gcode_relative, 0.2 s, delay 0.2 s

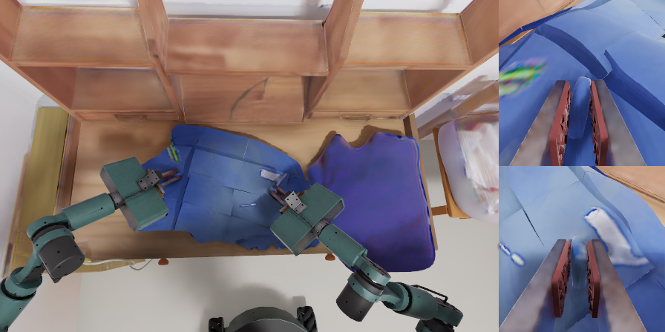R 661 -37 85, 66 49 -58, 60 -80 1, 9. L 727 208 89, 40 -71 -58, -87 -49 -1, 10. Base. Camera 562 65 788, 24 -6 -97, -11 -99 3

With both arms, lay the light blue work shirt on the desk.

T1 G91 G1 X-6.8 Y-9.4 Z-9.3 A0.5 B0.2 C-0.3 S0.0
T2 G91 G1 X-5.7 Y-10.0 Z-9.5 A-0.1 B0.0 C0.1 S0.0
M100 (base) 0.0 0.0 0.1
